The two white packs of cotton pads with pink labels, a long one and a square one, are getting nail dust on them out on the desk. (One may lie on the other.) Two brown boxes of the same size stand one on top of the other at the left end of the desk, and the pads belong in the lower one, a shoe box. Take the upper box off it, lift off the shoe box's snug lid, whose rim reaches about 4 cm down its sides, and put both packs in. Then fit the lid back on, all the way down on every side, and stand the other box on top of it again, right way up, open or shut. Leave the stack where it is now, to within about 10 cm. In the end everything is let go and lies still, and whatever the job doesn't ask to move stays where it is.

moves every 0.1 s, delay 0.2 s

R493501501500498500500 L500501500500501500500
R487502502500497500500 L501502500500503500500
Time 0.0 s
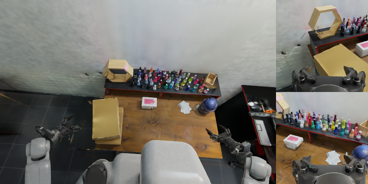C565 R629737293475559577595500531090e612700151 L408734310539557572588499453089e396702172

R469505506500492500492e508480501 L501506501499506501500e490476504
R455506509500488500492e513474504 L501509501499508501500e486470508
R439512508498484500485 L500512501498510502500
R432512510499482500489 L501512501498512502500
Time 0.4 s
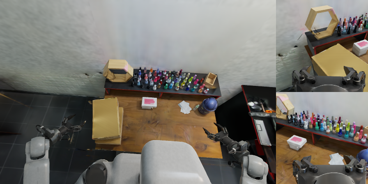C565 R621737295470558576593500537087e614697151 L409735310543557570585500447089e393698173

R428511512500481500485 L501512502498512502500
R428510512500481500490e533488529 L500513501498512502500
R426510512500481500485e538487537 L501513501498512502500e484489521
R425512510499481501489 L501513502498512502500e485490523
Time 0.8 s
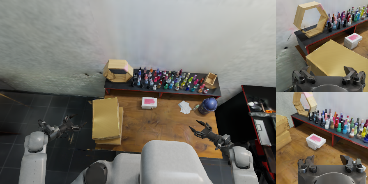C565 R597741299454558567582499557070e623693158 L410739311553560560575501434089e387692180

R425511510499480501484 L501513502498513502500
R425510510500480500489 L501513502498513502500
R424509510500480500485 L500513502498512502500
R424509509500480501490 L500513501498512501500
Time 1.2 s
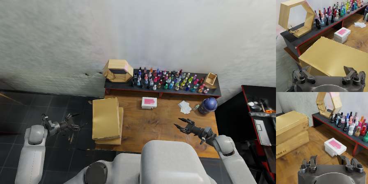C565 R570745304439558554566500575053e638690176 L411743311561563548561502421089e381689189

R425509509500480500485 L501513501498512501500
R426511509499480499490 L501513502498512502500
R425510508500479500485 L501512502498513502500
R426511508500479500489 L501512502499513502500
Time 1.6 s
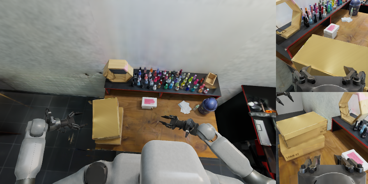C565 R542749309428558538546500589036e649687209 L412748311568565535545501411089e377688199

R427513508499480499485 L500513502499512502500
R427512508500480499489 L501513501498512502500e493493527
R426510509501480499479 L501513501498512502500e494493529
R426511508500480500483 L501512502498512502500
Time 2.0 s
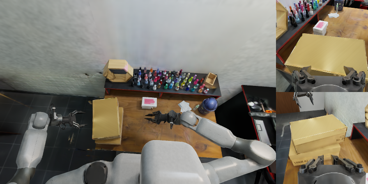C565 R515752314420558518522500598020e646682249 L413752312571567521528501404089e373687210

R430512509500483500491 L498514504498511502500
R436515510500486500500 L496516506499509502500
R447518509500491500500 L491520508499505501500
R457522510500495500500 L487522510
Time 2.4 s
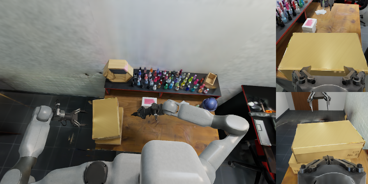C565 R489757319418558499499499600000e629683280 L413757313572569508511500401089e371685221

R472518506 L488518509
R481512504 L491513506
R491505502 L496506503
R496502501 L499503501
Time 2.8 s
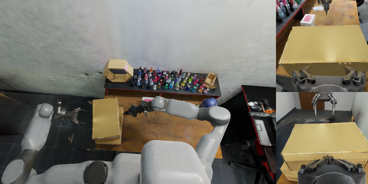C565 R475764323419558494492499600000e616687292 L409764317572570505508499400089e371685228

hold
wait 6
R499503500 L501503500
R498507499 L501507500
R497517499 L504516499
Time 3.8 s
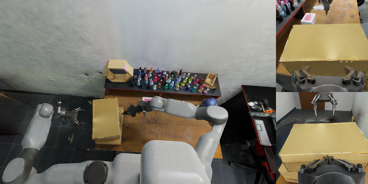C565 R474765323419558494492499600000e614688294 L409765317572570505508499400089e371685230

R496525499 L505524499
R496535497 L508532499
R494539496 L508536499
R493535496 L510531498
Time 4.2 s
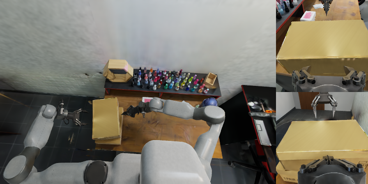C565 R472769324418557494492498600000e612691295 L410771318572570506508500400089e371685231

R491528496 L510524498
R489516497 L511513500
R488509496 L512506499
R490501496 L512500500
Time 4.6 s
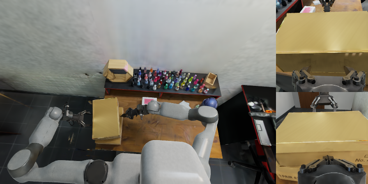C565 R469782323418558494492499600000e608698297 L415784318572570506509499400089e371685237

R491496495 L511498500
R492494496 L510497500
R491493495 L510496500
R492489495 L510493500
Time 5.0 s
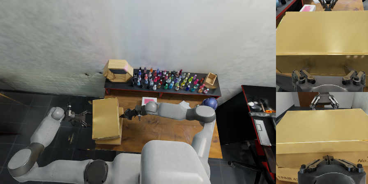C565 R467784323419559495493499600000e605699298 L417785318571570506510499401090e371685237

R492486495 L510489500
R494478495 L513481500501503499500
R497471496 L516475501501503498500
R499471497 L518475501501502498500
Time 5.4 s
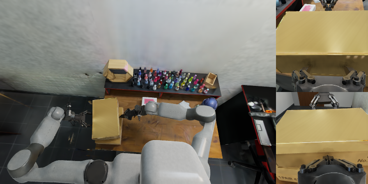C565 R467783322420560495493500600000e606698298 L416783318570571506510498401090e371685236

R499474497 L518479500501502498500
R497481496 L516486500501502498500
R495486496 L513491501501502498500
R493489496 L511494500501502498500
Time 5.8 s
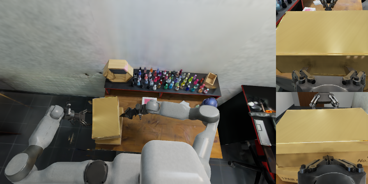C565 R468777322420560495493499600000e608695297 L418777318570572506510498401090e371685233

R493490496 L511494500501503498500
R493490495 L511494500501503498500
R493491496 L511494500501502498500
R493491496 L511494501501502498500
R492491496 L511494501501502498500
R492491496 L511494501501502498500
R493491496 L511494501501502498500
R493491496 L511494500501502498500
R493491496 L511494500501502498500
R492491496 L511494501501502498500
R498491495 L517494499501502498500
R504490493 L522494497501503498500
R518490488 L537493493501503497500
R529491484500500502500 L548493489501504497500
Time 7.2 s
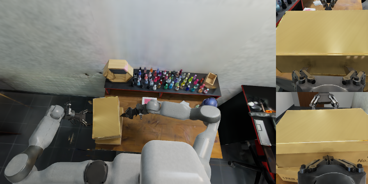C565 R470776322420560495493499600000e610694295 L420777318570572506510498401090e371685233

R542493479 L561493485501504497500
R547492476500501502500 L567493482501505498500
R551492476 L570492481501505497500
R550491475499501502500 L570491480501505497500
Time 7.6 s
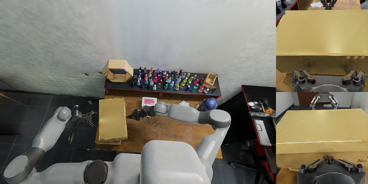C565 R485775318420560496495499600000e622692287 L434777314569572505509499400090e371685231

R550491476 L570491480501505497500
R550491475500501502500 L570491480501505497500
R549492475 L569492480501505497500
R548492475499501503500 L568492479500505496500
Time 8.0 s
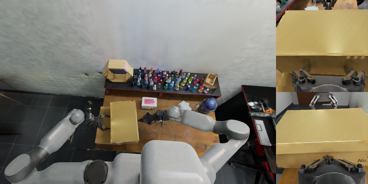C565 R507775311420560498497499600000e637688269 L457776309569572504507499400090e371685234

R546496477499501503500 L566495480500504496500
R543500478 L564498480500504497500
R539507480 L559504481500504497500
R536512483 L557508484501504496500e512498550
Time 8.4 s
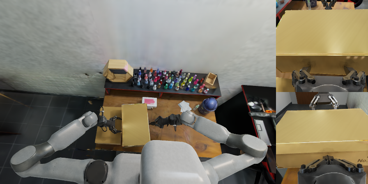C565 R528776305420560501499498600000e647686249 L478778303569572502504499400090e372686244

R532520485499500502500 L553515485500504496500e517498556
R529524486 L549518487500504497500
R526528489 L547522488500503496500
R524531490 L545525489500503496500
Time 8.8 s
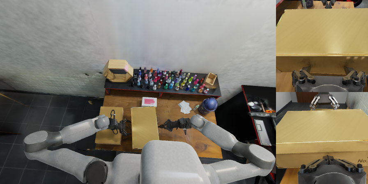C565 R546784301420560501500498600000e650687238 L496786300569572502503500400090e377688263

R520532491 L541526490499503496500e532510550
R516532492 L537525491499503497500e534507548
R506527494 L527522493500503497500
R500525496 L521519493500502497500
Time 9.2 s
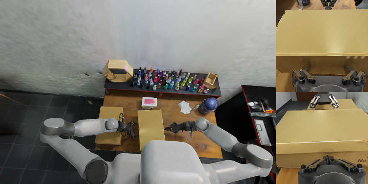C565 R559797299420560501500498600000e650689238 L509800298570572501503499400090e387693281

R494516497 L515514494500501497500e520502521
R492511497 L513507494500502497500e519495521
R489505498 L510502496500503497500
R489503499 L510500496500502497500
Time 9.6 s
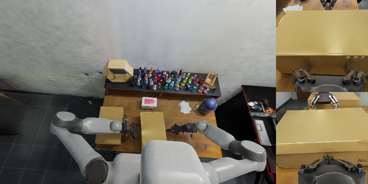C565 R563808298420561501500499600000e649692243 L513810297570571501503499400090e396695290

R492501500 L507499496500501497500e511494511
R495501500 L505498496500501497500e511490512
R500500500 L499498498
R504500501 L495499499
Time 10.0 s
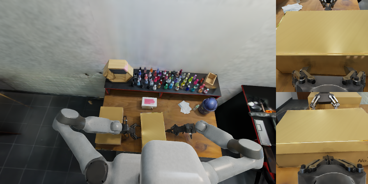C565 R564811297420560500500499600000e648693245 L513812297571571501502499400090e399694294

R508500501 L491499499
R512501500e502503493 L487500502e499489501
R508500500e502503493 L492499502e502490503
R505501500 L497500502
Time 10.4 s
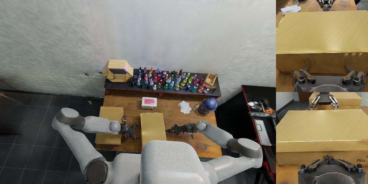C565 R565811298419559500499498600000e648693246 L512812296572569500501499400090e399692295

R502501499
hold
hold
R502495500 L499494501
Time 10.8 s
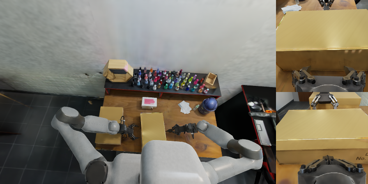C565 R566811298419558500499499600000e648694245 L510812296572569500501499400090e400690295

R502490500 L499490501
R503477501 L498477500
R504467501 L496467498
R502458504 L493458500
R499454505 L490454500
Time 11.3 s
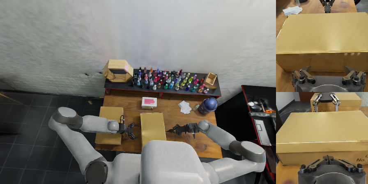C565 R567808297419559499498500600000e649693242 L509808297572570500501499400090e398687294

R484460507 L478462503
R472469508501502501500 L468470505
R452481508 L452484510500501500500
R440489509501501501500 L445491513
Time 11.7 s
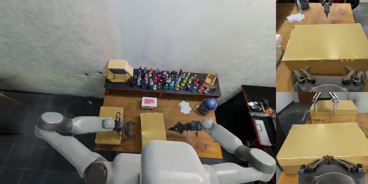C565 R566793298420559500499500600000e651688233 L504792297572569500500499400090e389677283

R431493507 L436498517
R429494505500500502500 L436498517501500501500
R429495505 L436498518
R428496504 L436498519501500500500e488520455
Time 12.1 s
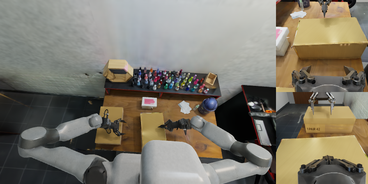C565 R543788303419559504503498600000e649689241 L479788301572569497498499400090e376676260

R428495505499499501500 L435499518
R427495504 L434498519501500501500
R428496502500499501500 L434498518
R428496503e467523546 L434498519501500501500
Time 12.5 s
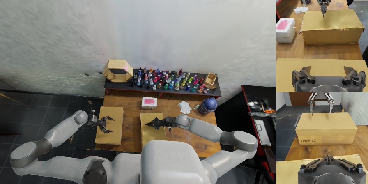C565 R520787307419559505506499600000e644693257 L457787305572569496496499400090e372682244

R434501500e465525541 L439504516
R439504502499499501500 L444508514
R451511500 L453514506
R457513498 L459518503
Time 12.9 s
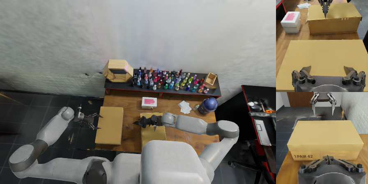C565 R495786310419558506506498600000e632701274 L433786312572569496494500400090e371683241

R471512498 L472515501
R481508497 L481511500
R491504499 L492505499
R496502499 L497502499
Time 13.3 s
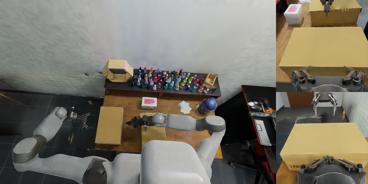C565 R478791311419558505506499600000e620708285 L417792314572570496495500400090e373680249

hold
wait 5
R499503500 L501504500
R498507500 L502507500
R496516500 L504516500
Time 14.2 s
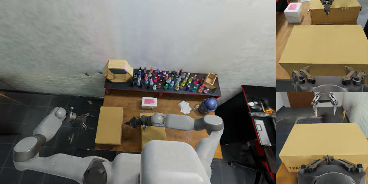C565 R477792311419558505506500600000e619709286 L416793314571570496495499400090e373680250

R494524500 L505523500
R492527499 L506525497
R490524498 L507522497
R489514498 L509513498e501508505
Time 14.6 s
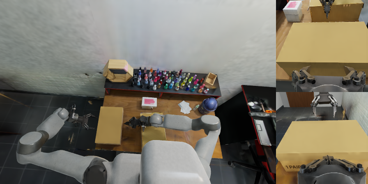C565 R475797312419558505506499600000e616712286 L418798315572570497495500400090e374679256

R489506497 L511504499499501500500e499508497
R489498497 L512498500
R490494496 L512496500
R490492496 L511495500501501499500
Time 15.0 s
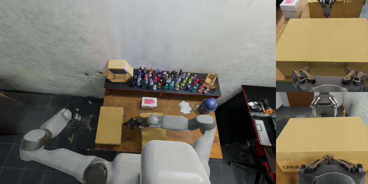C565 R471803312419559505506500600000e612715288 L421804314571571495495498400090e375681259

R491491496 L511494500
R491485496 L512489500501502497500
R491480496 L512484500501502497500
R491474497501499503500 L511480501501501497500e495503483
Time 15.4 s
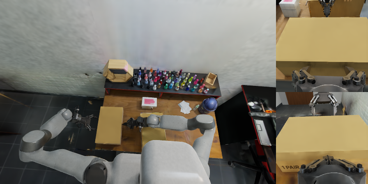C565 R471803312420560506507500600000e611715289 L421804314570572495495498400090e375682257

R491472497501499503500 L512478501501501497500e495504481
R491471497501499503500 L512477501501501497500
R491470497501499503500 L512477501501502498500
R492465497501499503500 L512472502501502498500
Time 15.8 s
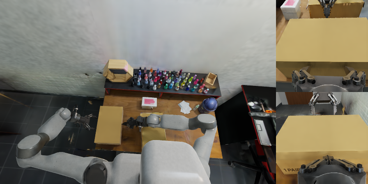C565 R471798312421561506507500600000e612713289 L420798313570571495495498400090e373682251

R492460497501498503500 L512466502501502497500
R492464497501498503500 L512470502502501497500
R492470498501499503500 L512476502502501497500
R492480496500499503500 L512485501501502497500
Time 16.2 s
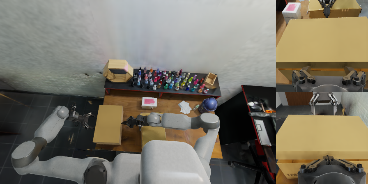C565 R471789312421561506507500600000e614709289 L420789313570572495495497400090e372683245

R492485496500499503500 L512491502502502497500
R492489496501498503500 L512494501501501498500
R492489496501498503500 L511494501
R491489496501498503500 L511494501501502497500
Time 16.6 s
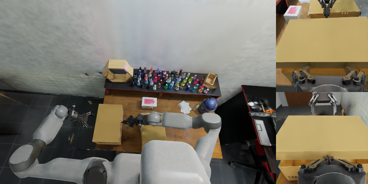C565 R471786312421561506508500600000e615707289 L421786314570571495495498400090e371684241

R491489496500499503500 L511494501502502497500
R491489496500499503500 L511494501501501497500
R491489496501498503500 L511495500
R492489496501498503500 L512494500
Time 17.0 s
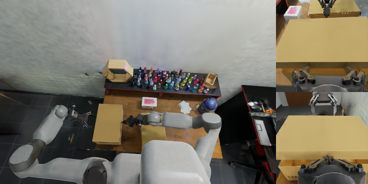C565 R471785312421561506508500600000e615707289 L421786314570571495495498400090e371684241

R492489496501498503500 L511494500
R491489496500499503500 L511494500
R491490496500499503500 L511494501501502498500
R491490496501499503500 L511494501501502498500
R496488495501498503500 L516492500501501498500
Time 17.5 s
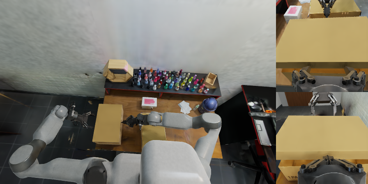C565 R471785312421560506507500600000e616707289 L421786314570571495495498400090e371684241

R501486494501498503500 L521491499501501498500
R514480492500498503500 L534485497501502497500
R524477490500498503500 L544481496501502497500
R536476490501499503500 L556477495502502496500
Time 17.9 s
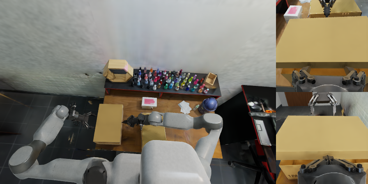C565 R473785312421560506508499600000e617707288 L422785313569572495496498400090e371684240

R542476488 L563477493502503496500
R547480485501500502500 L567480491503504497500
R548484483501501502500 L569483490503505497500
R550488480501501503500 L571487488502505496500
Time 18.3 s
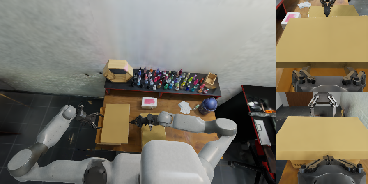C565 R490779310420560507508499600000e631699275 L440780311569572495496497400090e371685238

R550491479501501503500 L571490486501505496500
R550492478500501503500 L571492484501505496500
R550492478500502502500 L571491484501506497500
R549492478 L570491483501505497500
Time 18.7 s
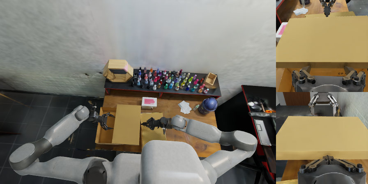C565 R513777306421560511511497599000e644693255 L462779309569572495492500400090e372682246

R548492478501501503500 L569491482501505496500
R548492479501502503500 L569491483501505496500
R548493480501502503500 L569490483501506496500
R542498482501501503500 L563494485501505496500e523503545
